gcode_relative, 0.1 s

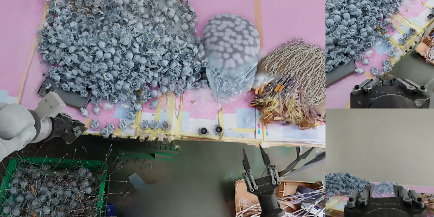R 419 -198 90, 93 31 17, 31 -95 5, 47. L 445 279 124, 31 -32 -90, -71 -70 0, 13. Camera 121 38 1156, 36 2 -93, 6 -100 0

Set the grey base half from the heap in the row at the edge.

M2
